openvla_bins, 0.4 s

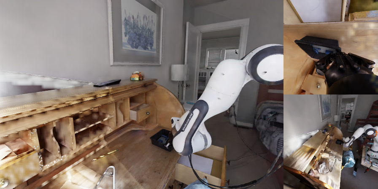R 154 323 872, -28 67 69, -62 42 -66, 7. Camera 543, -1 -98 -21

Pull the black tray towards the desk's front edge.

128 129 129 128 128 128 12
